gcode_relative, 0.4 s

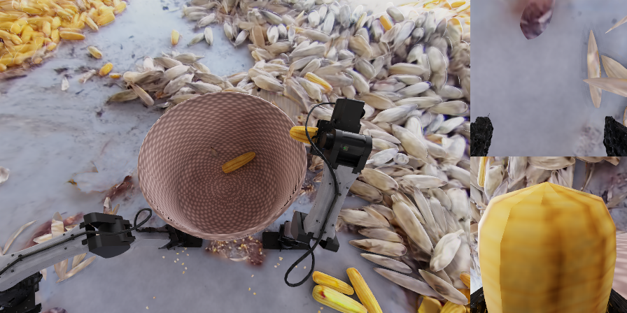R 258 -292 416, 63 -15 -76, -74 19 -65, 56. L -201 571 242, -15 25 -96, 87 50 -1, 78. Camera -130 -38 954, 50 3 -86, 2 -100 -2

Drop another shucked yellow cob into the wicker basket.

T1 G91 G1 X11.3 Y90.6 Z-3.9 A-5.1 B1.4 C24.1 S16.0
T2 G91 G1 X0.0 Y0.0 Z0.0 A0.0 B0.0 C0.0 S77.7
